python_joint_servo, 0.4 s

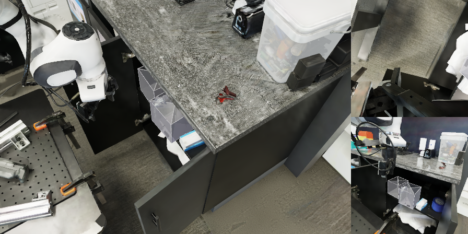R joints 3 16 3 -141 6 158 62, 477 55 -23, -2 6 -100, 89 45 1, 83. Camera 405 -570 808, 27 48 -83, 88 -48 0
arm.servo_j([0.056, 0.288, 0.047, -2.458, 0.113, 2.758, 1.084])
arm.gripper.move(0.083)

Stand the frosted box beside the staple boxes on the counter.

arm.servo_j([0.200, 0.716, -0.061, -2.181, 0.141, 2.969, 1.440])
